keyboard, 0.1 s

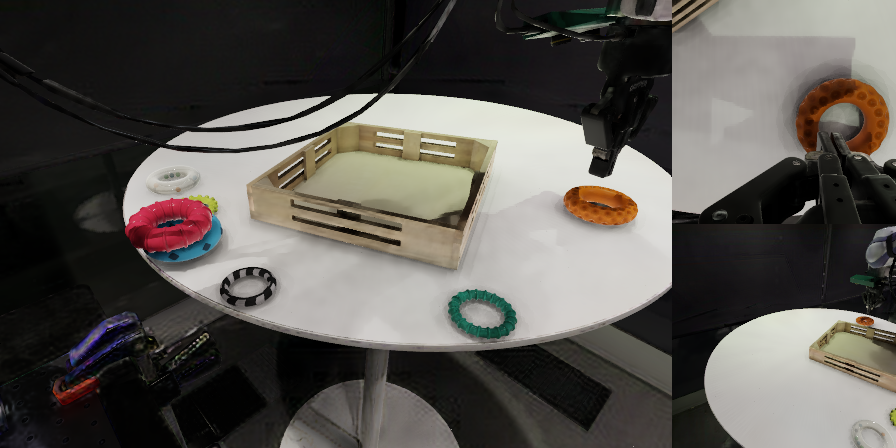R 338 214 485, 0 100 0, 84 0 54, 3. Camera 288, -1 52 85, 100 2 0

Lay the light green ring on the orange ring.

> a26 r4 w2 z12
